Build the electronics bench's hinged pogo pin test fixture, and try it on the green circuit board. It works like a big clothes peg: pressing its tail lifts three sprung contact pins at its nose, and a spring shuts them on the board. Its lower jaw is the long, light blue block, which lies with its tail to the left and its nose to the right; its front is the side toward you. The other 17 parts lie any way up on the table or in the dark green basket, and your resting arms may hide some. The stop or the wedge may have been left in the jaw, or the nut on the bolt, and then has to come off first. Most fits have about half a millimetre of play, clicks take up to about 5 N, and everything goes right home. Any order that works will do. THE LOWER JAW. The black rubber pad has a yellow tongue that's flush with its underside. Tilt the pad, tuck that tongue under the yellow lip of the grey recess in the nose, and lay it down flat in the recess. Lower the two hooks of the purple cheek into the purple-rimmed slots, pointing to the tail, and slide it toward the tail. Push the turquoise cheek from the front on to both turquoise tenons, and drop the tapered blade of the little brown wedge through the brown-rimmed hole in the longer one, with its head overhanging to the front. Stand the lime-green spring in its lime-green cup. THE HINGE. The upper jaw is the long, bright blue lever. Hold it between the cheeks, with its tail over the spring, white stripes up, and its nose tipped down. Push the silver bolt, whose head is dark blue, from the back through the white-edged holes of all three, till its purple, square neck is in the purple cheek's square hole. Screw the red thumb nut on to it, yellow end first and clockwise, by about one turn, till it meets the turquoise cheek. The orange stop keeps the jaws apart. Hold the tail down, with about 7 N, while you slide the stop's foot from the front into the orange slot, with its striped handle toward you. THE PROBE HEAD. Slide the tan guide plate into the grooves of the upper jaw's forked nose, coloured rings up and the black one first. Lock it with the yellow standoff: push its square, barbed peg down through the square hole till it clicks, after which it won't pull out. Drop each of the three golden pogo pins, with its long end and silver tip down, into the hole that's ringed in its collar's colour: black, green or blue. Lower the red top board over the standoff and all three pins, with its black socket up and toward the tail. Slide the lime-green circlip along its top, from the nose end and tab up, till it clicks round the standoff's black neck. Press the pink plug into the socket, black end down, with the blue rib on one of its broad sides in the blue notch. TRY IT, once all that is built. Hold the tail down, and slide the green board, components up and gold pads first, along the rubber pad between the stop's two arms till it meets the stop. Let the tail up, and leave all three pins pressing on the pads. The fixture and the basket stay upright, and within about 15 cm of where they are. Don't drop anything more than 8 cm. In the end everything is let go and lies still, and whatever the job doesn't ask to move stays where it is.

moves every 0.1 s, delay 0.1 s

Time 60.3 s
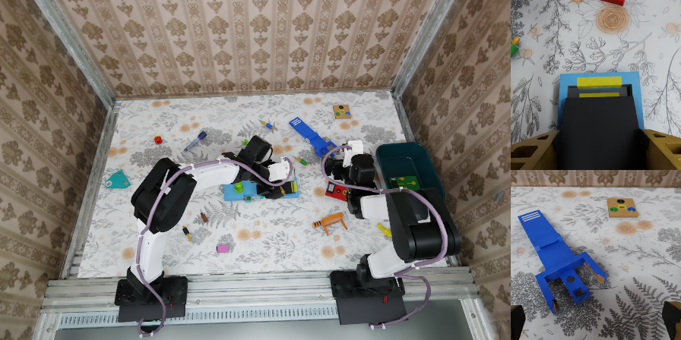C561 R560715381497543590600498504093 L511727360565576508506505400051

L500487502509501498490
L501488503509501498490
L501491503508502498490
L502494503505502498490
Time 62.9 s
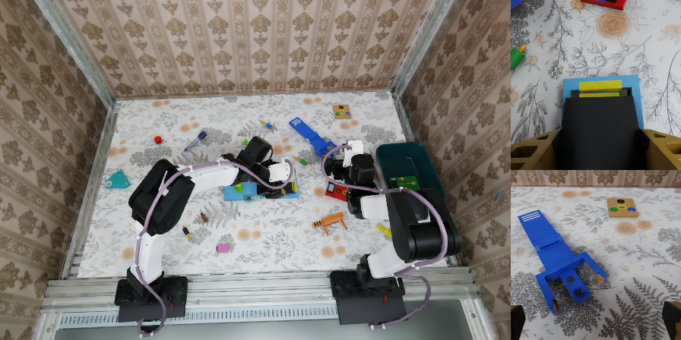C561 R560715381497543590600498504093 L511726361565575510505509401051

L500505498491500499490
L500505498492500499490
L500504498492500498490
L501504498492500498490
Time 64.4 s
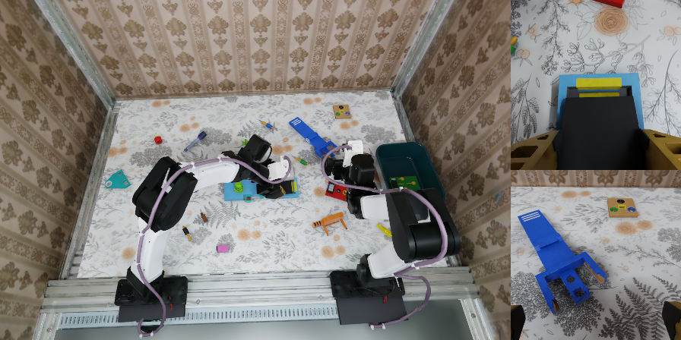C561 R560715381497543590600498504093 L511727361566575504506501400051

L514494502503502496490
L518490504504502493490
L517490505505502490490
L514489506505501489490
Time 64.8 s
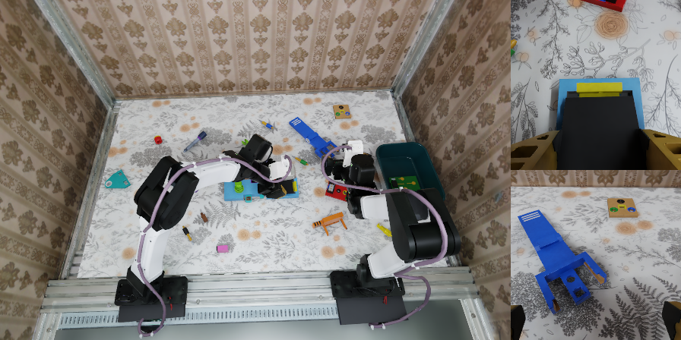C561 R560715381497543590600498504093 L512728361568573503505500400051

L513490506506502487490
L512490505506502486490
L511491503506502486490
L510492502505501487490
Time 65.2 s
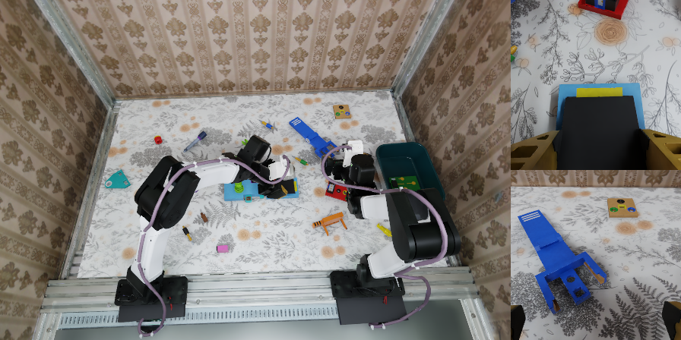C561 R560715381497543590600498504093 L513728361572569503505499400051

L510492503506501488490
L510491503506501488490
L510492502506501489490
L509493502505501490490
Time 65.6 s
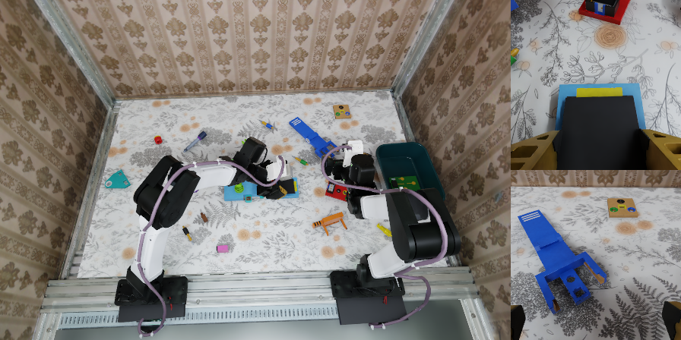C561 R560715381497543590600498504093 L513729361577564503505499400051

L508494501505501491490
L507496500504501492490
L508496500504501493490
L508495500505501494490
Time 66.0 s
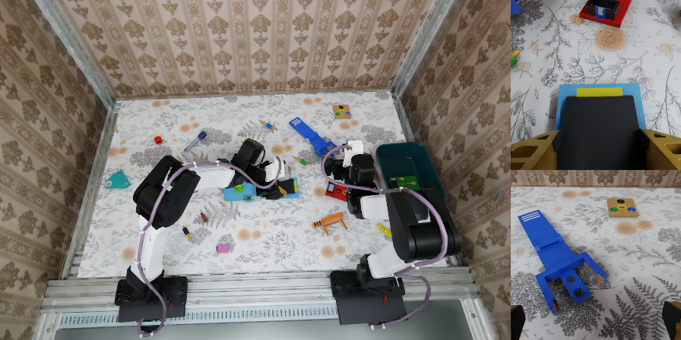C561 R560715381497543590600498504093 L512729361579562503505499400051

L508495500505501494490
L508495500505501495490
L508495500505501495490
L508495500505501495490
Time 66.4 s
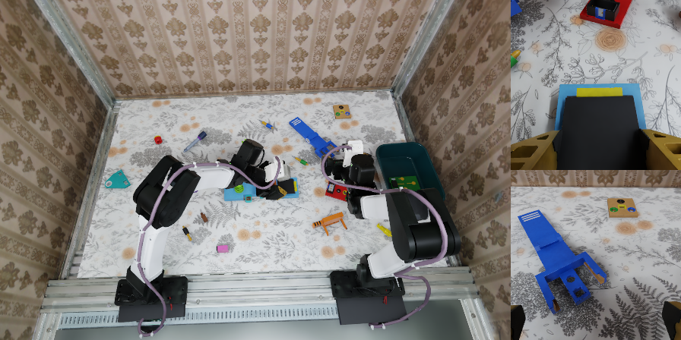C561 R560715381497543590600498504093 L512729361579561504505499400051

L508495500504501495490
L508495500504501496490
L508495500504501496490
L508495500504501496490
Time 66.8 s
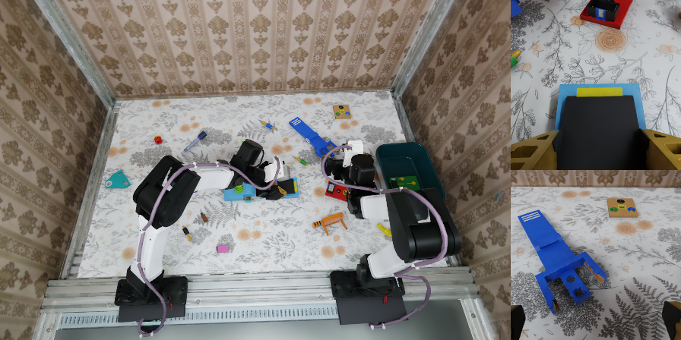C561 R560715381497543590600498504093 L512729361580561504506499400051

L501498502502500499490
L494502504499498501490
L495502503
L496502502499499501514
L496502501499499501511
L496502501499499501509
L497502501
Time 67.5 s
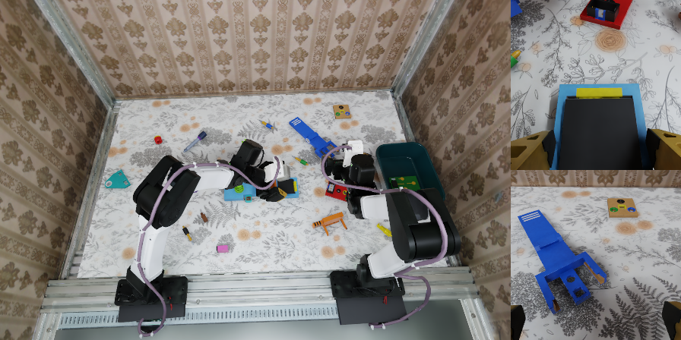C561 R560715381497543590600498504093 L512729361580560504506498400063

L491498499499500501500
L485494497499501501500
L481488498500501501500
L480483498502501500500
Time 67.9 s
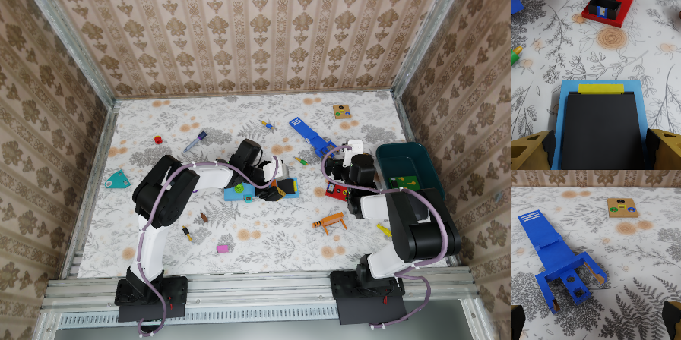C561 R560715381497543590600498504093 L511729361580560503506496400063

L483483497
L490482496504502500500
L496482496504502499500
L498483496504502499500
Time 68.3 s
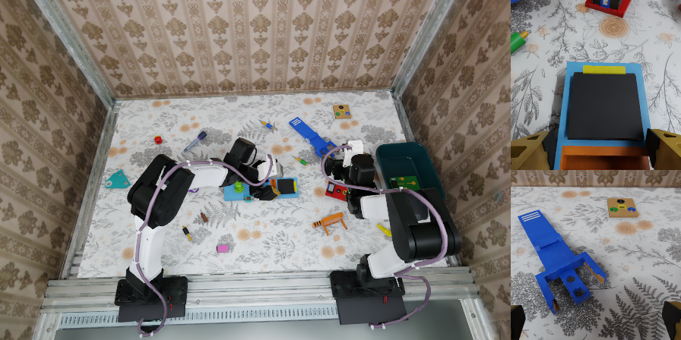C561 R560715381497543590600498504093 L507729361579562503507495400063

L498483497505502499500
L498483497505502499500
L499484497504502499500
L500490499503501499500
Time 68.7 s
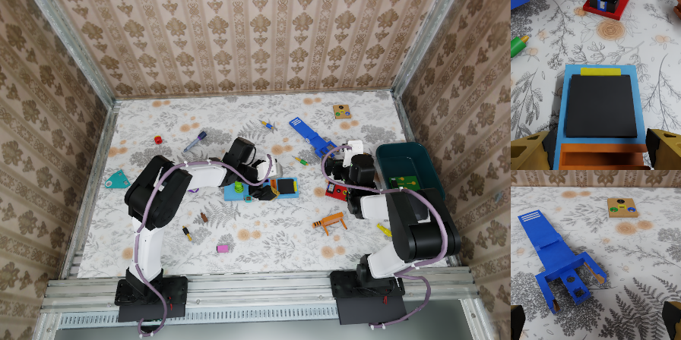C561 R560715381497543590600498504093 L507725361579561504506498400063

L499498499
L499503498
L500503499
hold
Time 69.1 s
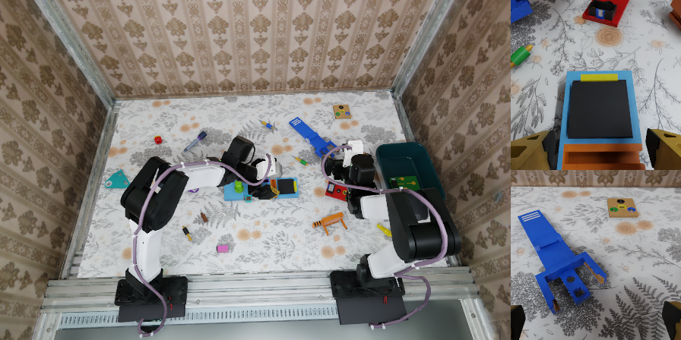C561 R560715381497543590600498504093 L506725360579561504505499400063

hold
hold
L493499502496493503518
L486496504492486505518
L478491504489479507510
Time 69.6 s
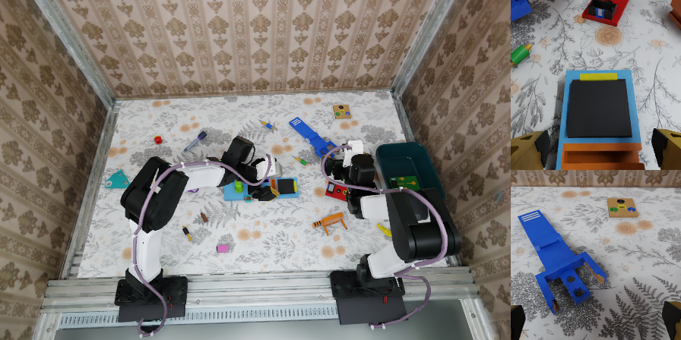C561 R560715381497543590600498504093 L505725360579562504508497400080

L473485506487474507500
L469484508486472507500
L467486509485471507500
L465491508485470508500
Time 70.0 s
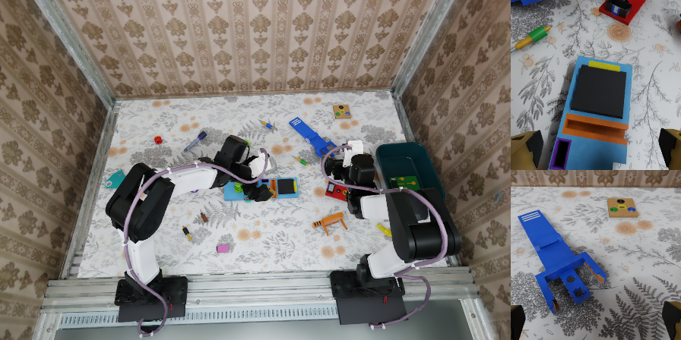C561 R560715381497543590600498504093 L499718360574566513528487405080

L464495506484470508500
L464496505485470508500
L463496506485470507500
L462496507486470507500
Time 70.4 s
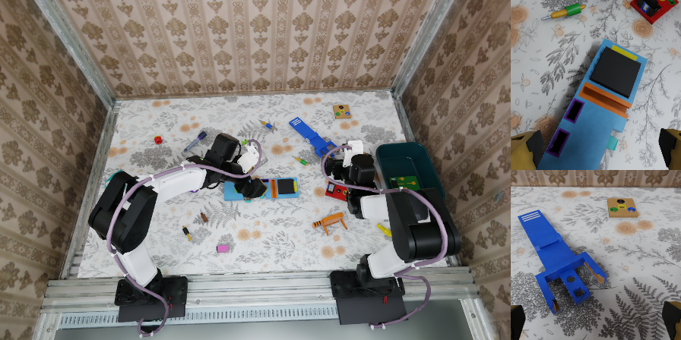C561 R560715381497543590600498504093 L490715360566572521551478417080

L461497507486471507500
L461498507486471507500
L460499505486471507500
L460499505486471507500
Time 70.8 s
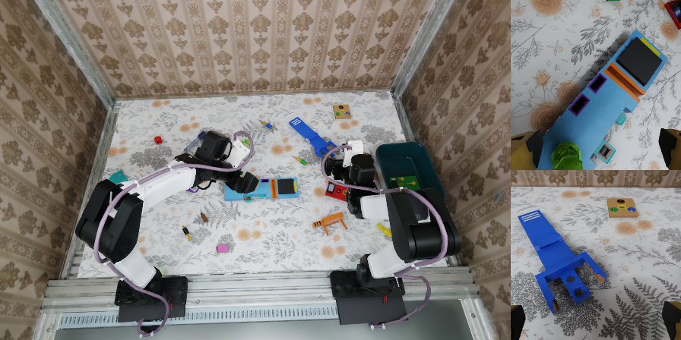C561 R560715381497543590600498504093 L480712361557578526570471435080

L460498505487471507500
L460498506487471507500
L461496507488471507500
L462494509488471507500
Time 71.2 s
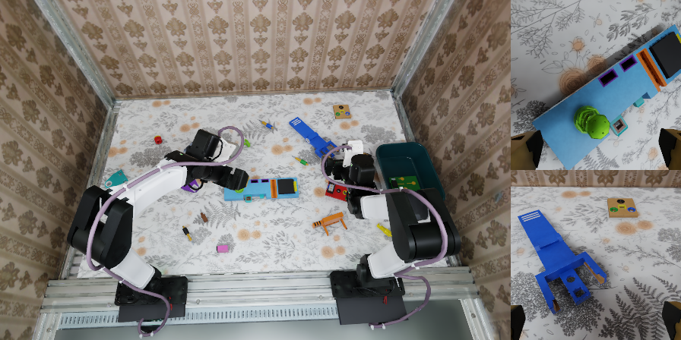C561 R560715381497543590600498504093 L470713360546585527585468458080

L463491511490471507500
L464490511491471507500
L463491510491471507500
L463492509490471507500
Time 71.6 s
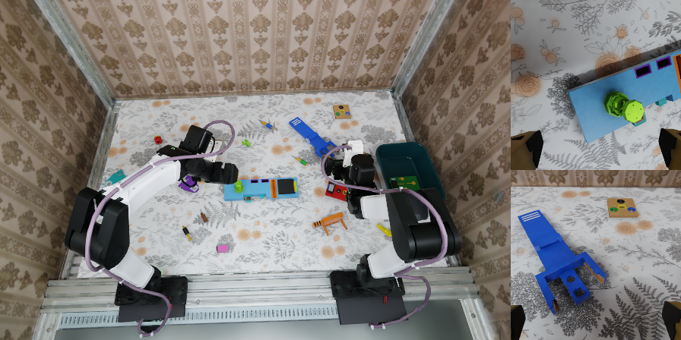C561 R560715381497543590600498504093 L460712361535590526593469483080

L462492510490470507500
L463495509490471507500
L463498508490471507500
L464503506489471508500
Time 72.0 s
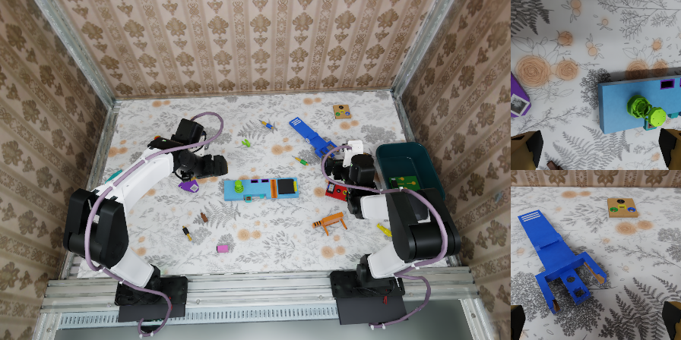C561 R560715381497543590600498504093 L452710363527593525595471508080

L465506507488471508500
L466510507487471509500
L466513507486471509500
L467515505486471509500
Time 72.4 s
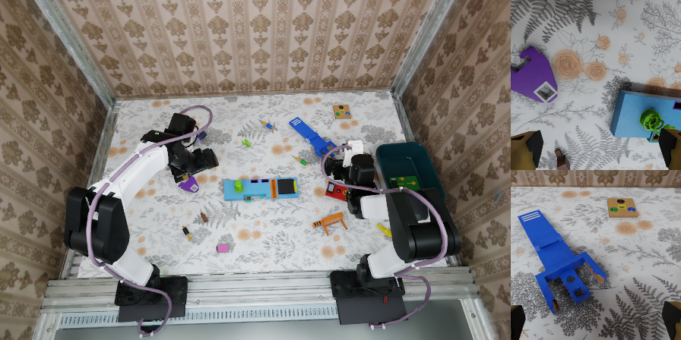C561 R560715381497543590600498504093 L444710364518596522591475533080

L467516504486471509500
L469517504486472509500
L470519505486472509500
L473520505487474508500
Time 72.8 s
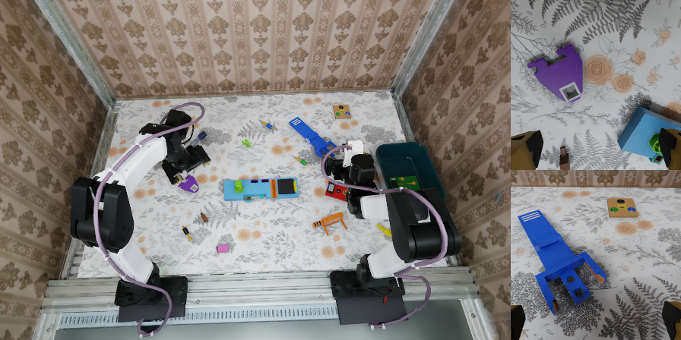C561 R560715381497543590600498504093 L437713366510599513579484559080

L476520505488477508500
L480516503491483507500
L483514503492485507500
L484513502493487507500
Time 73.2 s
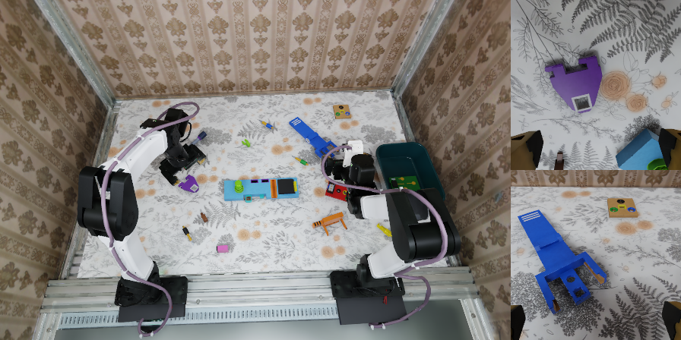C561 R560715381497543590600498504093 L434716367508599508571489569080

L484514503493487507500
L484515501493489507500
L484516500493490507500
L485516500493491507500
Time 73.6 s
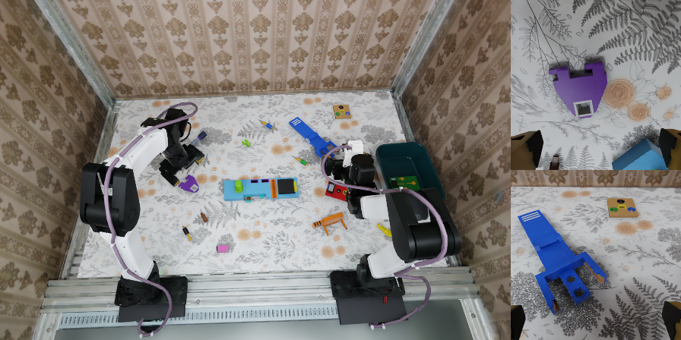C561 R560715381497543590600498504093 L433719368507600505566491575080

L486513500494492507500
L487511500495494507500
L488508500495495507500
L488508500496495507500
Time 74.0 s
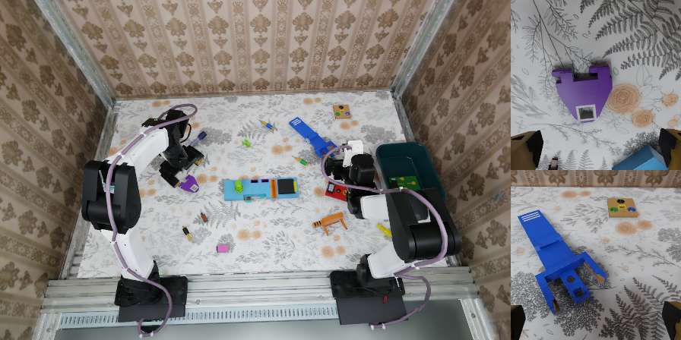C561 R560715381497543590600498504093 L433720368507600504564493576080

L488508500496496507500
L488508499495496507500
L490507499496496505500
L492504498497497504500
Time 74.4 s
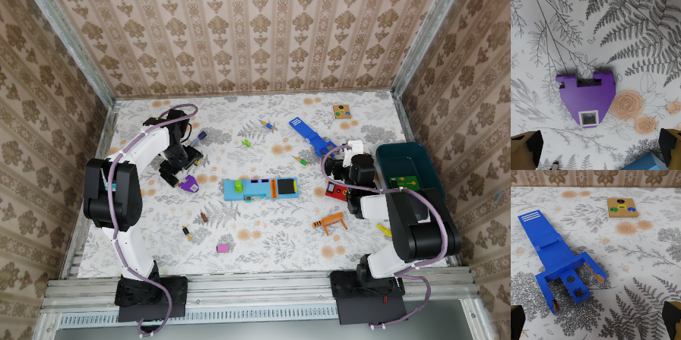C561 R560715381497543590600498504093 L431722368503600501562497578080

L495501498498499502500
L498500499
hold
hold
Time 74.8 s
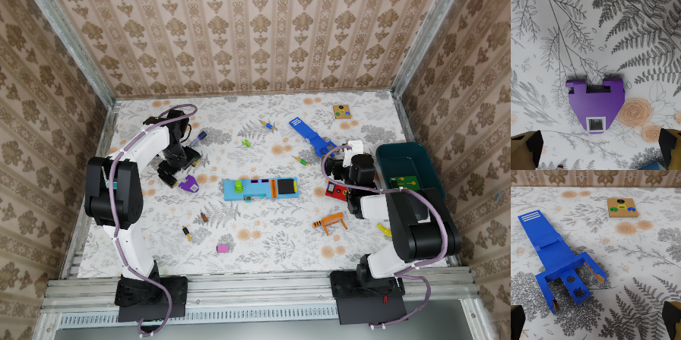C561 R560715381497543590600498504093 L430722368500600500561500579080

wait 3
L502511506503500499500
L502519511505499498500
L502521512505499498500
L502524507503499499500
L502523503
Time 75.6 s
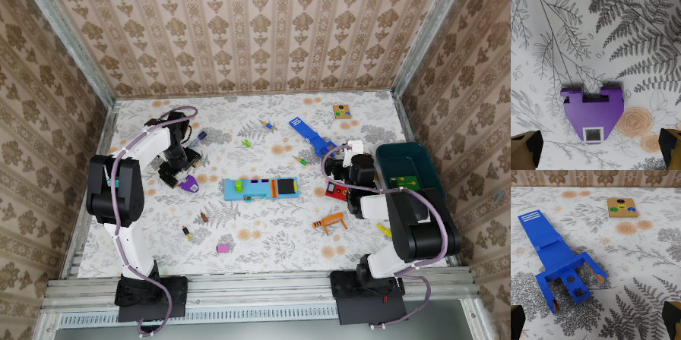C561 R560715381497543590600498504093 L429726369501600501561499579080

L502522499501500499500
L501518499
L502516501
L502515501501500499500
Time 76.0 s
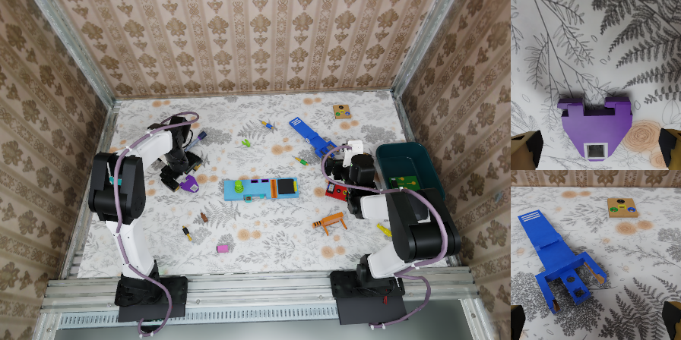C561 R560715381497543590600498504093 L429731368500600499561500579080

L502515500
L502516499
L502513499
L502512499
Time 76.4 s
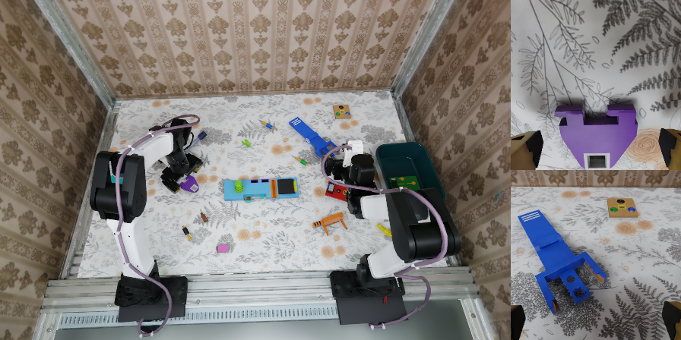C561 R560715381497543590600498504093 L429733368500600498561501579080

L502511500501500499500
L502510500
L502509500
L502507500
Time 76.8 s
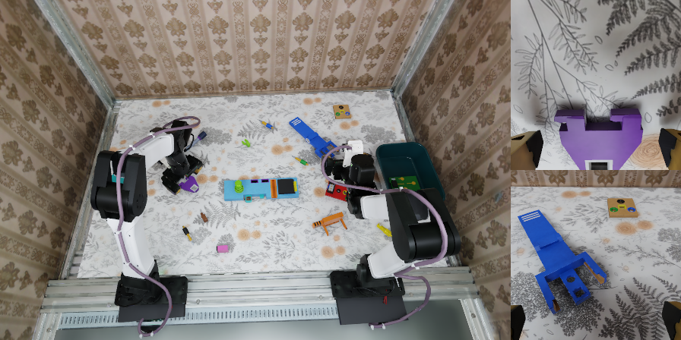C561 R560715381497543590600498504093 L429734367500600498561502579080

L502506501
L502505500
L502503501
L502501501
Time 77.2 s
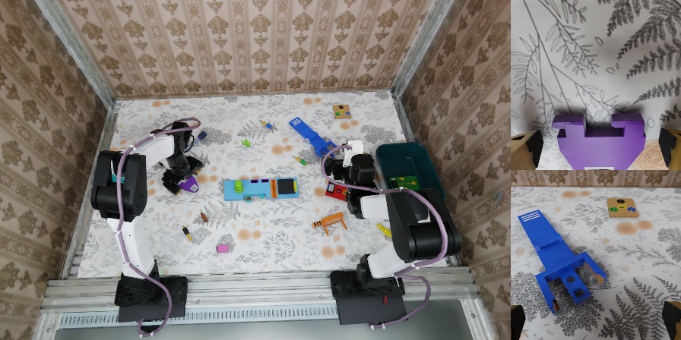C561 R560715381497543590600498504093 L429736367500600499561501579080

hold
hold
hold
hold
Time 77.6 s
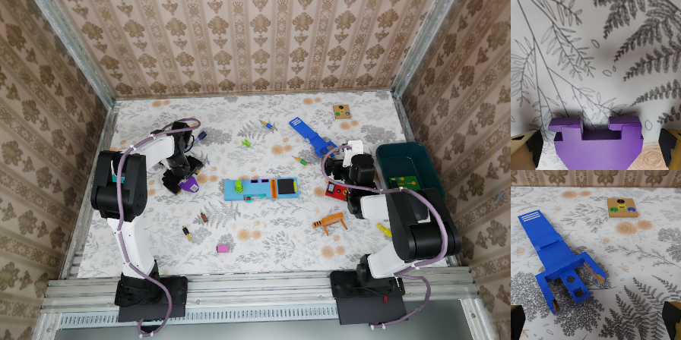C561 R560715381497543590600498504093 L429736368500600500561500579080

L500500499499500500462
L500500499499500500462
L500500499500500500480
L500500499500500500488
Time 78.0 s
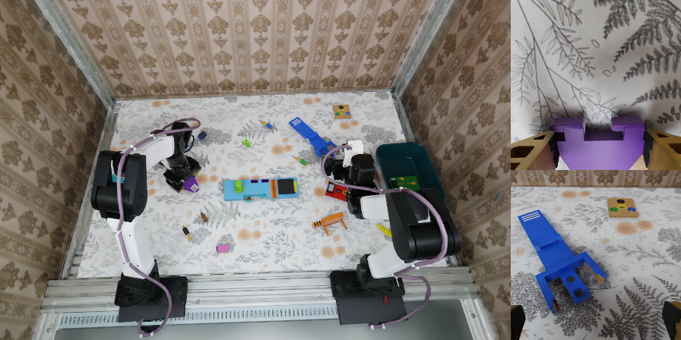C561 R560715381497543590600498504093 L429736368500600500561500580055

L500500499500500500488
L500500499500500500488
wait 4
R494496500502493496460 L505488495498500499490
R488493500505486491460 L510477490497501498490
R485492499507482487465 L521468491499502497490
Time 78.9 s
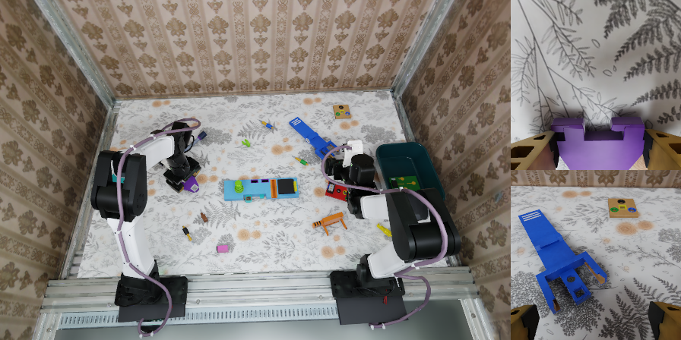C561 R559715381495543590600495508055 L429736367501600498560501580055

R484491497508481485486 L531459495502503496490
R487493496507483487493 L534455501505504496490
R489494495507484487500 L537453506508504496490
R490493494507485487500 L537455505508503496490
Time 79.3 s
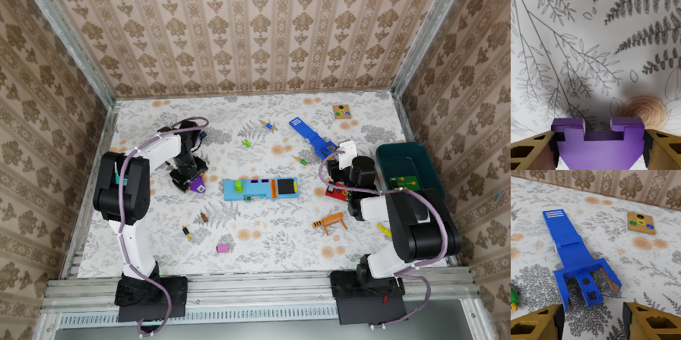C561 R555713380485539591596483523041 L438730366503600499564499577055

R490493493507485486500 L541457504507503496490
R493493495506489490500 L530463503506502496490
R493491495507489490500 L531464503506502496490
R493489495508489490500 L533464502506502496490
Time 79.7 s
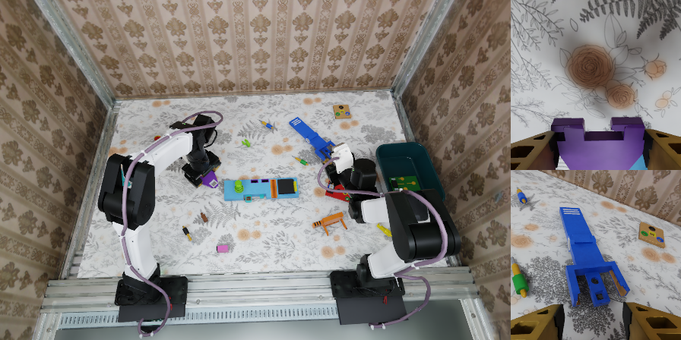C561 R552714379479538590590472533041 L449725367505600503567495574055

R491489493509488489500 L540461503507503496490
R493489495508490492500 L533466503506503496490
R492488494509490491500 L532470502505502497490
R491487494509489490500 L532472501504502497490
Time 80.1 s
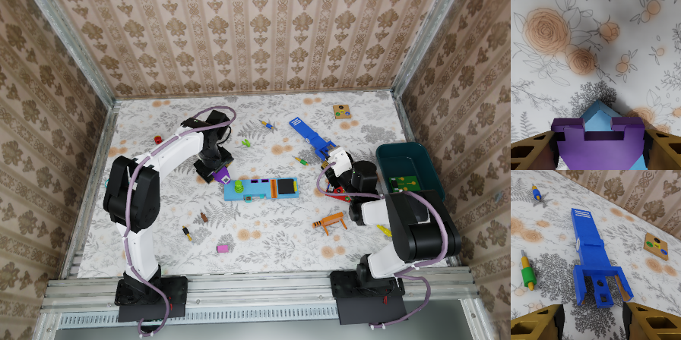C561 R550713377474536590584463540041 L460718367508599507569489571055

R490487492510488489500 L540471502505503497490
R488486492511487488500 L546474501505505497490
R486487491511487488500 L546480501504505498490
R485487491511486488500 L543483501504504498490
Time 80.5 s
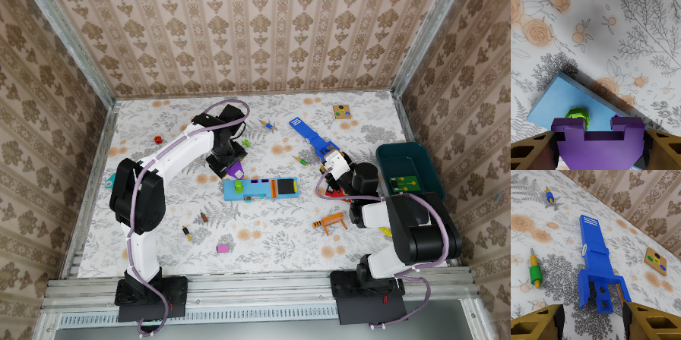C561 R548712375468533589576452545041 L474711369513598513572481566055

R488488493509489491500 L529486501503502499490
R487488492510488490500 L530485502504503498490
R485488491511487489500 L533483504505504498490
R484489490511487489500 L534483505506504498490
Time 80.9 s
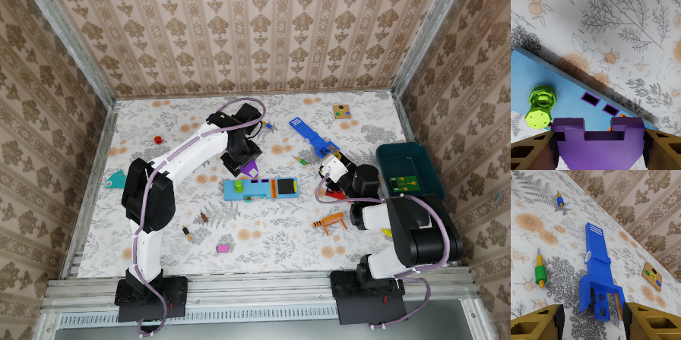C561 R546710374464531588566442548041 L484708369517597516574477563055

R481487489513486488500 L535483503506505497490
R478485487515484486500 L532482502506505497490
R476484486517482484500 L522485504505503498490
R475483486518482483500 L513489504504502500490
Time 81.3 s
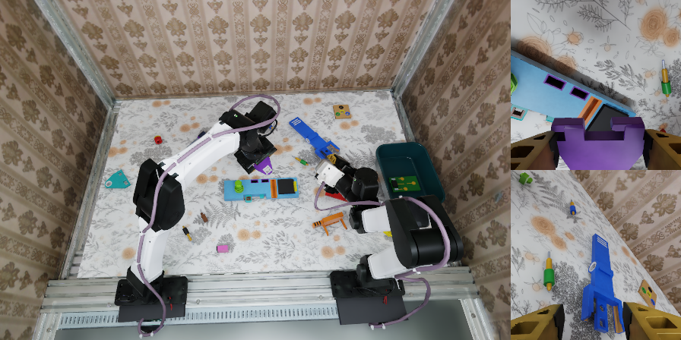C561 R541709371456527586552430549041 L495704370522596519576471558055

R475483486519482483500 L504493503
R474484485519482483500 L502494503
R475484485520482483500 L502494503
R475484485521482484500 L502493504
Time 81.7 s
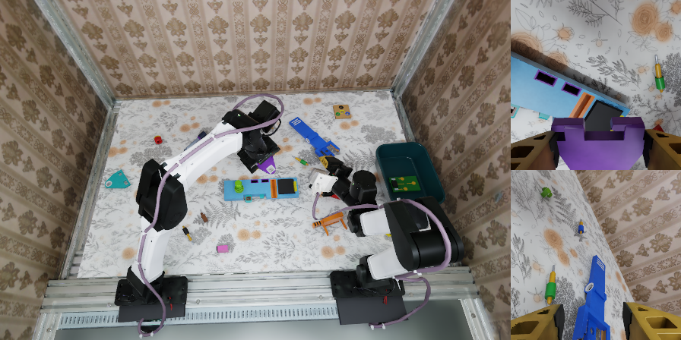C561 R535706368447522582533416543041 L495704370522596519577471557055

R475485486521483484500 L502494503
R474486486521483484500 L501496501
R474490486521483484500
R475492487520484484500
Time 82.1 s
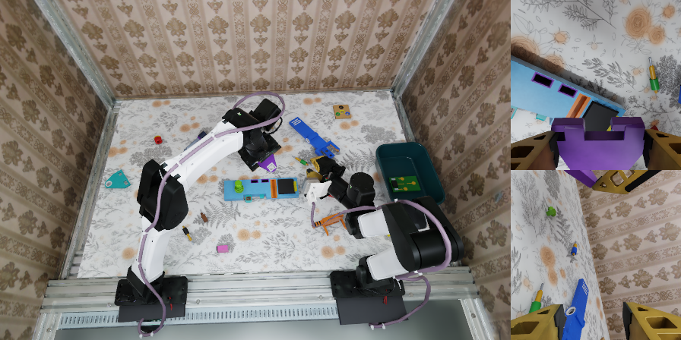C561 R528701365438514577514405529041 L496703370521596521577471557055

R475495487520484485500
R475496488520484485500
R475496490520485485500
R476495491521485486500
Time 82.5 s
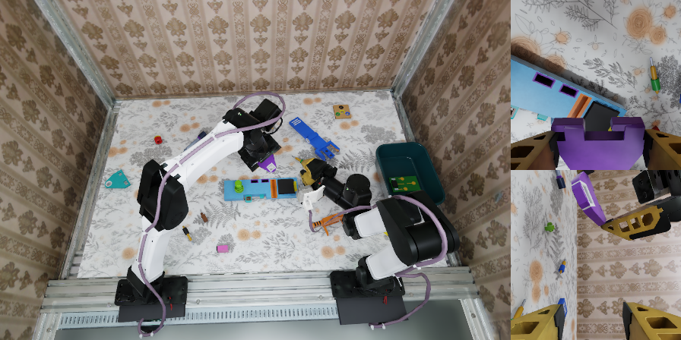C561 R522701362429511570497401512041 L496703370521596521577471557055

R476494494521486487500
R477494497521486488500
R479494499519488489500
R481496500516490491500
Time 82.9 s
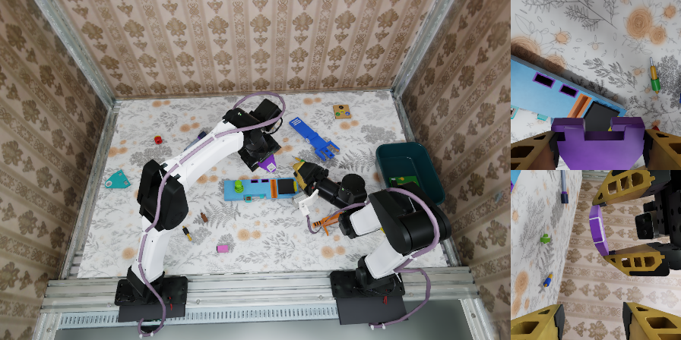C561 R516700361423508563485401494041 L496703370521596521577471557055

R485498501513492492500
R488500503511494493500
R489500503508496496500
R488500503505496497500
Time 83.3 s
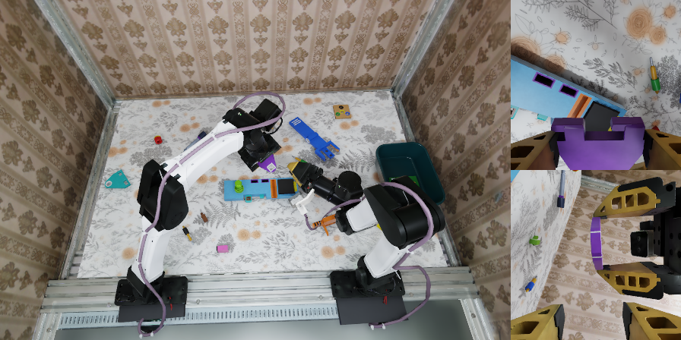C561 R513700362420506560479404483041 L496703370521596521577471557055

R487500503503496499500
R488499505503497499500
R488501505502497499500
R490502504
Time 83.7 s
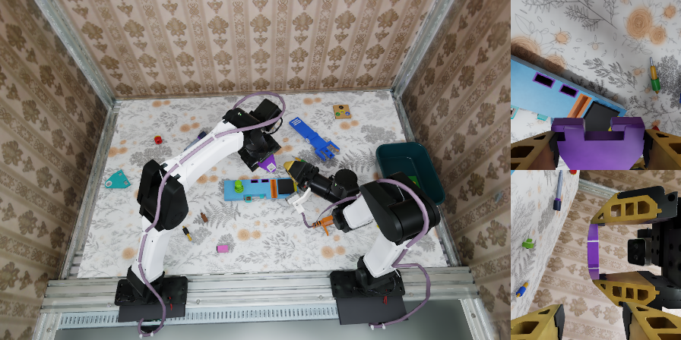C561 R510700362419506558479404480041 L496703370521596521577471557055

R493501503
R496502502
R497502501
R497502502
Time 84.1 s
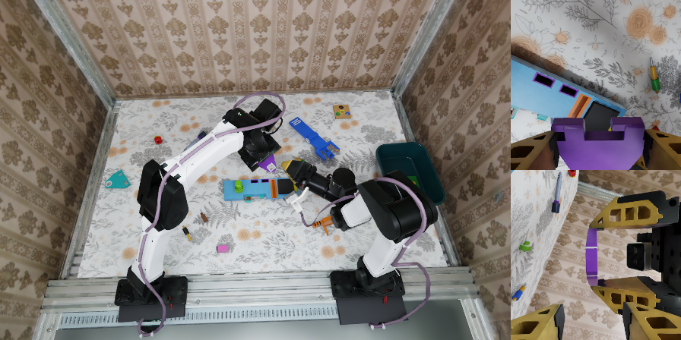C561 R509700363418505557479405479041 L496703370521596521577471557055

R497502502
R497501501
hold
hold
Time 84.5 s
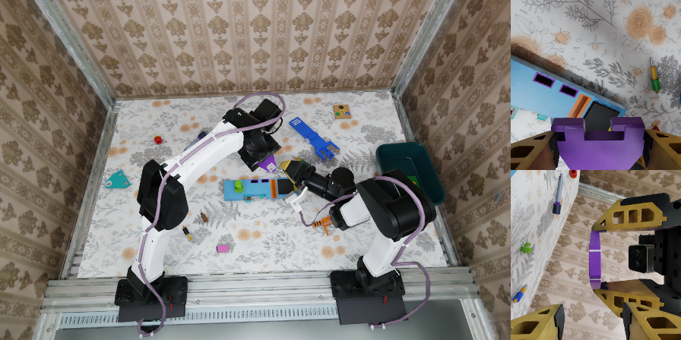C561 R508700363418506556479405479041 L496703370521596521577471557055

hold
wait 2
R496502505499501500500
R492503510499503500500
R493503509499503500500
